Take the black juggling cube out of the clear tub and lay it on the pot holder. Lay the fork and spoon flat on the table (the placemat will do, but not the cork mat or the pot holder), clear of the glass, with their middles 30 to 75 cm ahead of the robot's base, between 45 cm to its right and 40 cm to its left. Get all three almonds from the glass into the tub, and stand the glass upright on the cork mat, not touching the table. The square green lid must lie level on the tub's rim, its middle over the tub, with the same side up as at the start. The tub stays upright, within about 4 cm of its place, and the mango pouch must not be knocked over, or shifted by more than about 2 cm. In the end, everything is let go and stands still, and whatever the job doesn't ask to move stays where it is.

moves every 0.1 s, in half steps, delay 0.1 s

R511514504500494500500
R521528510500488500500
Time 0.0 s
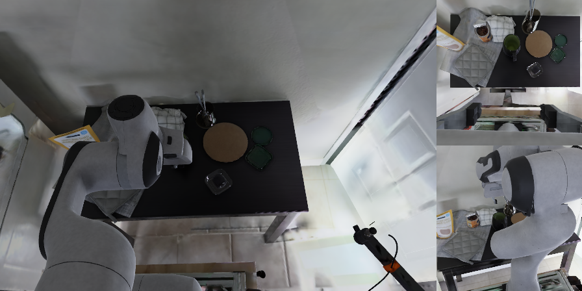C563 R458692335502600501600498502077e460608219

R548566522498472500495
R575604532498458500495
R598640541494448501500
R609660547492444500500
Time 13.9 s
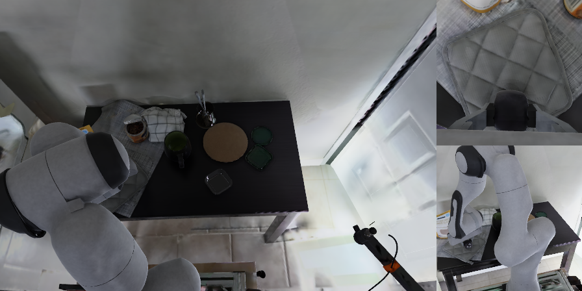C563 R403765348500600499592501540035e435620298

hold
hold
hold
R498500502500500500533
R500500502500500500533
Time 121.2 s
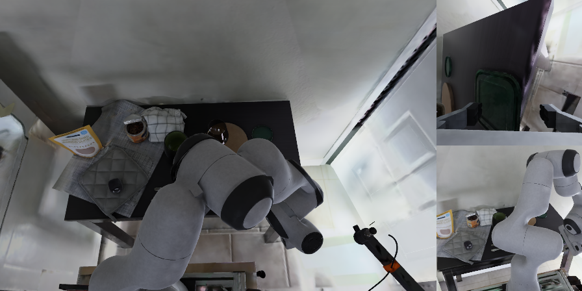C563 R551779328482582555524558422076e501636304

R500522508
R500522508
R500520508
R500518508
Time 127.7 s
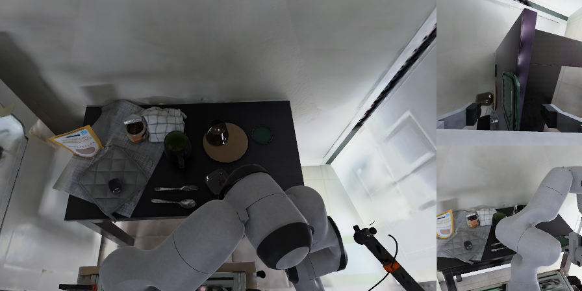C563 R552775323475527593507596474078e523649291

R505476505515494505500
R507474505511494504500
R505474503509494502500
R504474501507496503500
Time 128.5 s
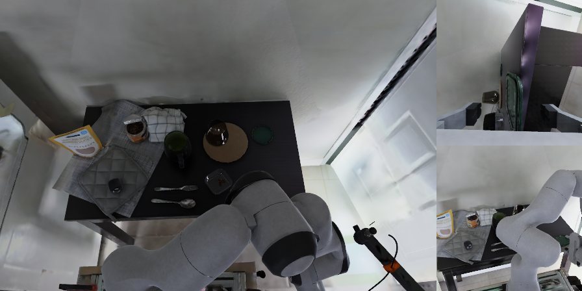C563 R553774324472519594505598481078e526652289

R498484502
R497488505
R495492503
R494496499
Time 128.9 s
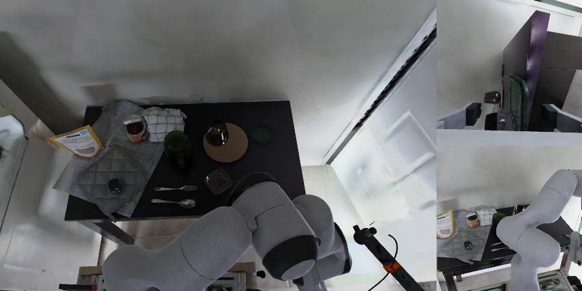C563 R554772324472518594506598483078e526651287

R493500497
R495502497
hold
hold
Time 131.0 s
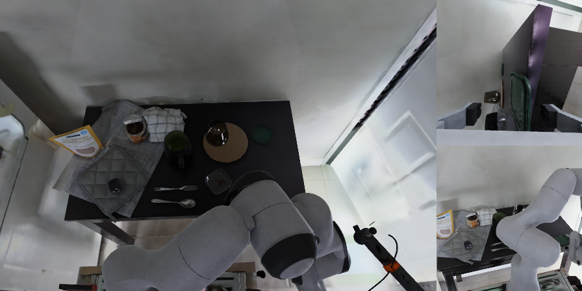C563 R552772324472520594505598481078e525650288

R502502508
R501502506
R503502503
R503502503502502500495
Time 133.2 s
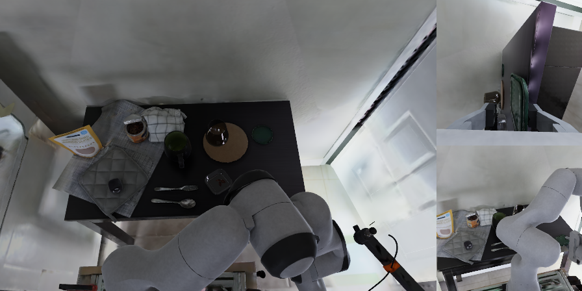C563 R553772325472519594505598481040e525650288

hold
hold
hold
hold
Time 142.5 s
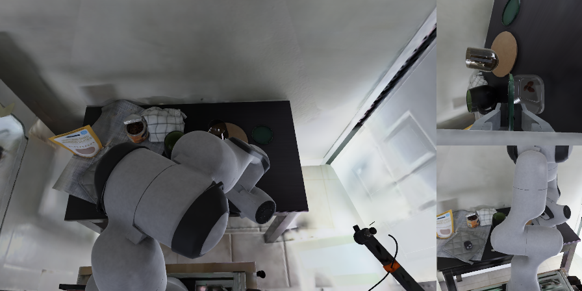C563 R503752348461571559538571440005e478612288

R492514508
R491512506
R491510506
R491508506
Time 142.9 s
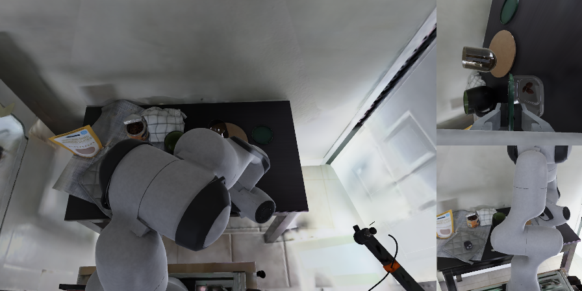C563 R503754349461571559538571440005e479613290

R491506506
R489504507500498500517
R489504507500498500517
R489506507502496500531
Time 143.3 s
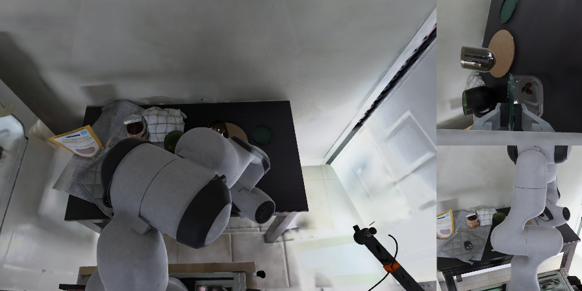C563 R503755349461571559538571440015e479614291

R489510507502496500514
R491512506500498500523
R493514504500498500513
R493516506500498500526
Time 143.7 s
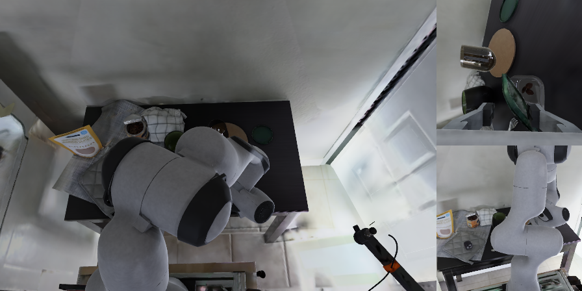C563 R502756349461571559538571441047e479614292

R491518506500498500516
R493520506500498500520
R495522503500498500508
R501522494500498500506
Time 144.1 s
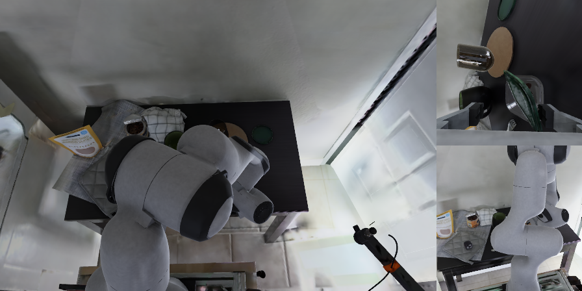C563 R502758349461571559538571440075e480616294

R507522484
R513516476
R520512471
R522504472
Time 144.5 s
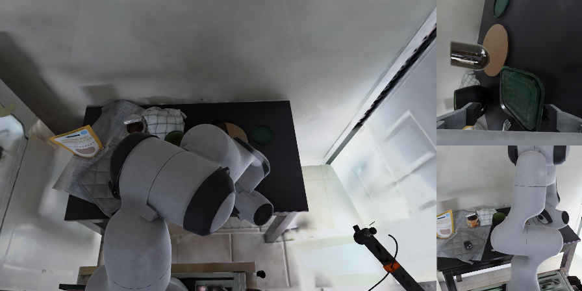C563 R502761347461571558539570440078e481617296

R520498473
R512494479
R503494485
R495494487
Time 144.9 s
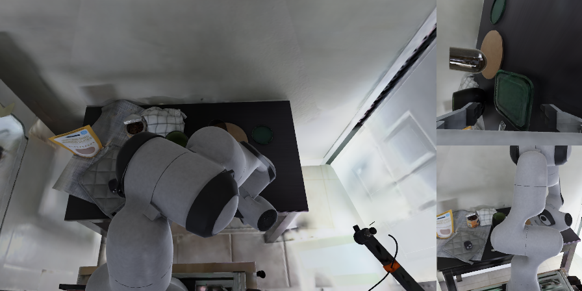C563 R506762345463571560538570440078e482618296

R493494489500494502500
R493494489500494502500
R493494489500494502500
R495494489
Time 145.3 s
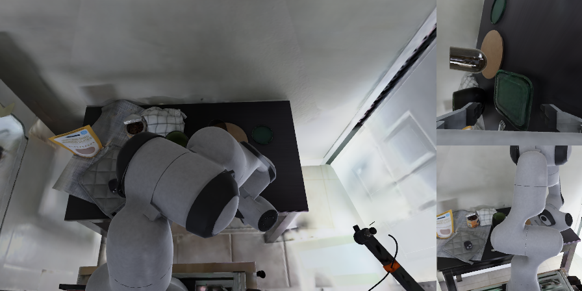C563 R506762345462571559538570440078e483618296

R498494490
R499494494
R499494496
R498494500
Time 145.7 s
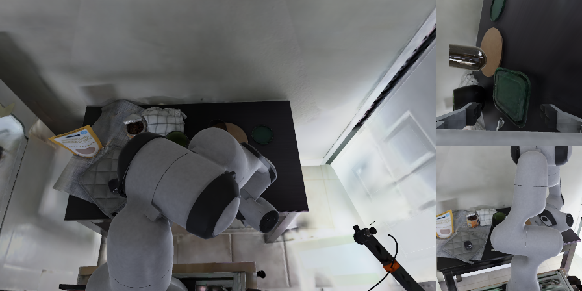C563 R506762344460571559539571441078e483618296

R498492500
R498492502
R498492500
R498492500
R498494500
R498496500
hold
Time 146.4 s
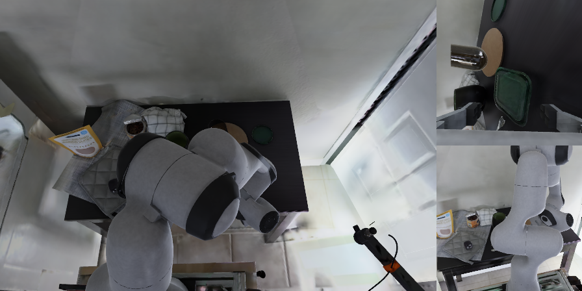C563 R505761344460570559539571441078e483618295

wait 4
R503502503
R504502507
R507500515
R511500522
R508500527
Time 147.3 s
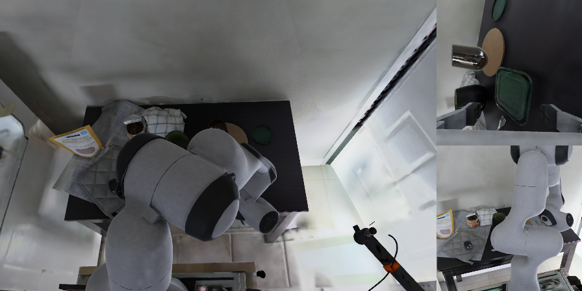C563 R505761344460570559539571441078e483617295

R501502531
R493504530
R486506530
R486506528
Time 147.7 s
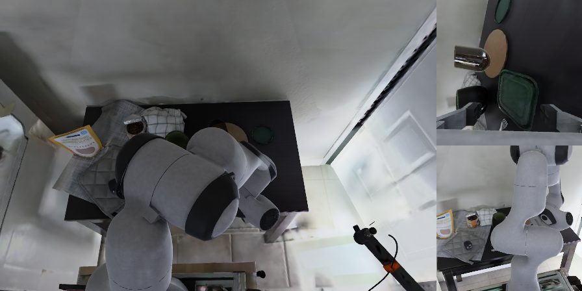C563 R505760346460570560540572443078e482617295

R488506527
R492506527496506501500
R496506526496508499500
R497508523496508499500
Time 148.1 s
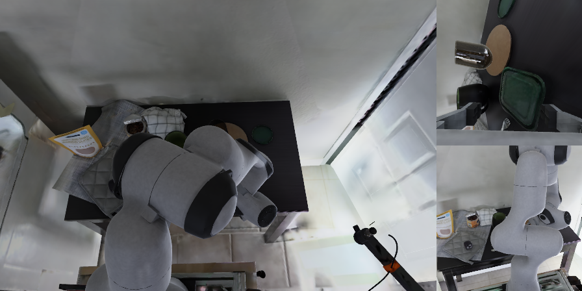C563 R503760348459570559541572444078e481617295

R499508521496508501500
R500506518496508501500
R502506518496508501500
R504506518496508501500
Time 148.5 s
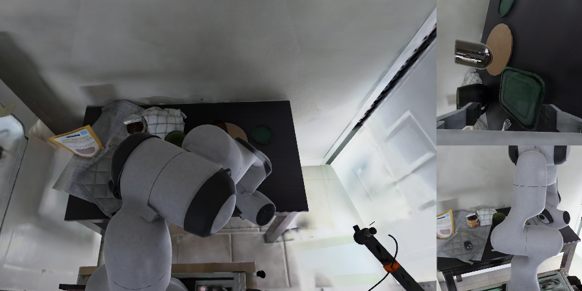C563 R502760348459570559541572444078e481617296

R504506518496508501500
R502508516496506501500
R500508510
R501508506
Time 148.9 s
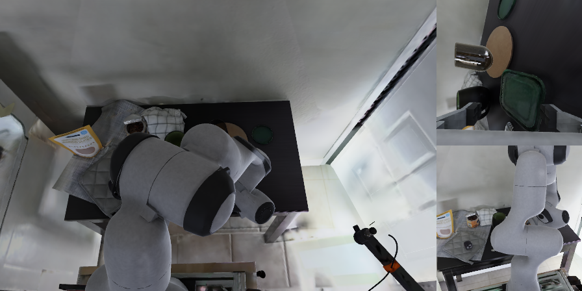C563 R502760350460570559540571442078e481617296

R502510500
R503510497
R503510497
R503510497
R504508499
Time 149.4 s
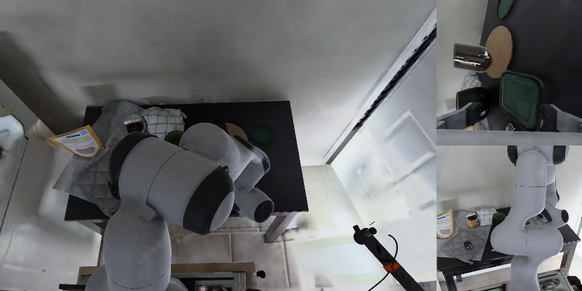C563 R502760351461571559539571441078e480617296

R502506500
R502504500
hold
hold
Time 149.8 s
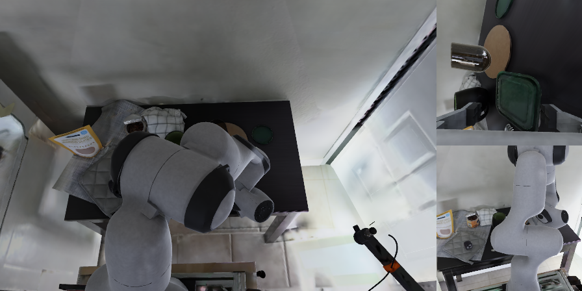C563 R502761350461571558539570441078e481618297

hold
R500496500
R500494500
R500496500
R500496500
R500496500
R500496500
R500496500
R500496500
R505488495
R508480488
R515456476
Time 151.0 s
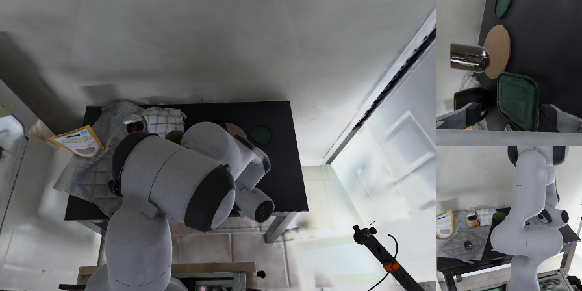C563 R503761350461571559539571441078e481618297

R521432465
R519396457
R516368451
R506360454
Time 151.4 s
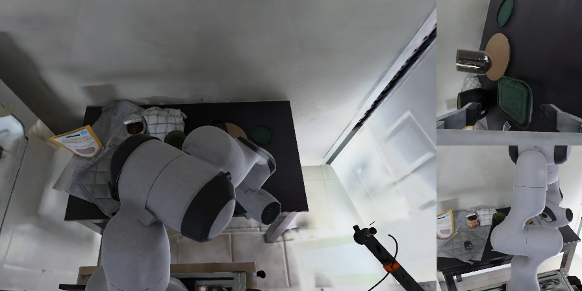C563 R508756348461571558541570441078e480615292

R498362457
R493384461
R492406463
R489434468
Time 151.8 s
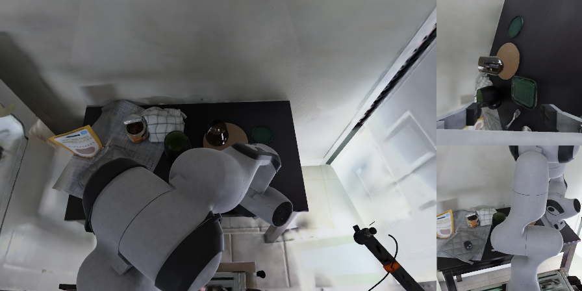C563 R511738344460569560540572443078e476606276

R489456472
R489474478494502499500
R492486481494502499500
R492490483494502499500
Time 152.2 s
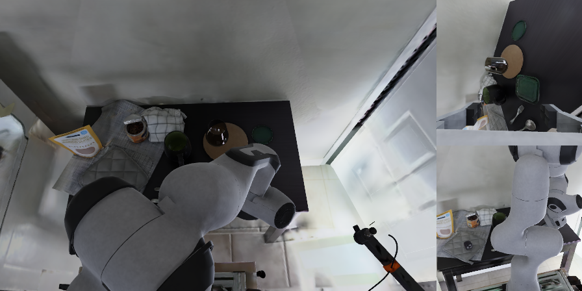C563 R510732342460569561539573443078e474604268

R492492483494500499500
R493492485494500499500
R493490485494500499500
R493490487
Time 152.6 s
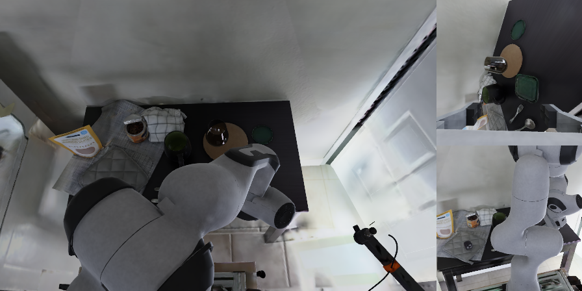C563 R510732342460570560539572443078e473604267

R494488491
R495492495
R496496499
hold
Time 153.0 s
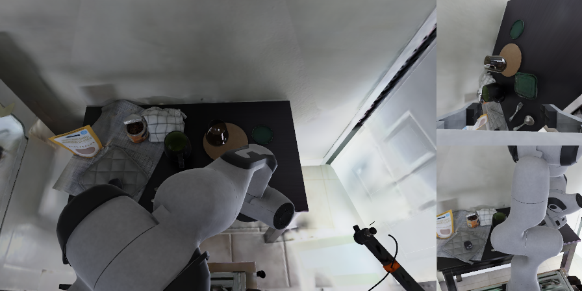C563 R510731340461570559539571441078e472603264

R500504502
R500506502
R500504502
R500504502
R500504502
R500504502
R500504502
R500504502
R502504502
R502504502
R502504502
R502504502
R502504502
R502504502
R502504502
R502504502
R503504503
R503504503
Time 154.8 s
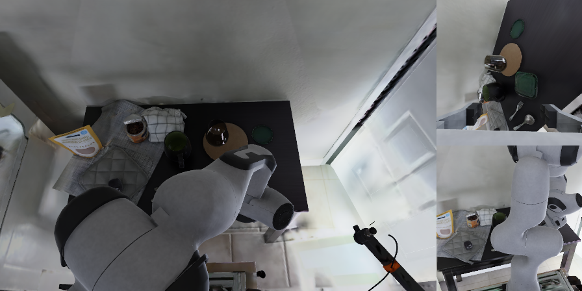C563 R509731340461570559539571441078e472603264

R503502503
hold
hold
hold
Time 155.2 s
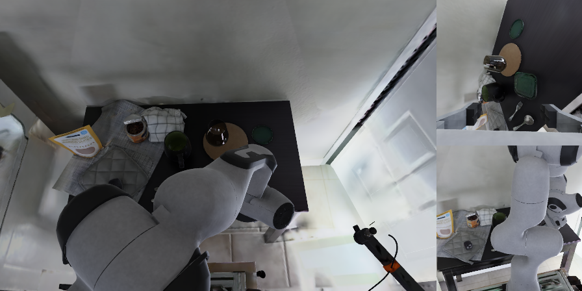C563 R510731340461571559539571441078e472603265

hold
hold
hold
hold
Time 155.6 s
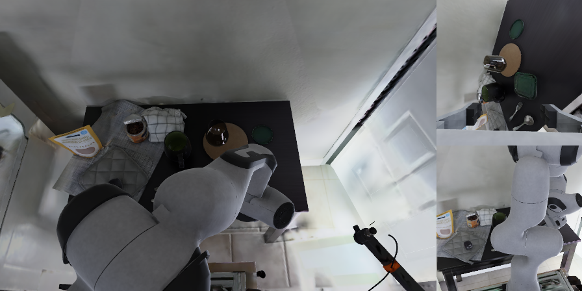C563 R510731340461571559539571441078e472603265

done
